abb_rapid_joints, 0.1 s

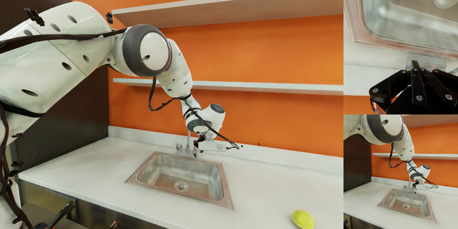R joints -42 43 13 -93 38 153 -84, 686 -364 89, 53 15 -83, -27 96 0, 0. Camera -91 -364 423, 96 25 -15, 26 -96 5
MoveAbsJ [-42.1,42.9,12.5,-92.8,37.9,152.7,-83.8], vmax, fine, tool0;
g_MoveTo 0.1;

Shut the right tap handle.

MoveAbsJ [-42.4,51.1,11.8,-76.8,33.4,142.9,-84.0], vmax, fine, tool0;
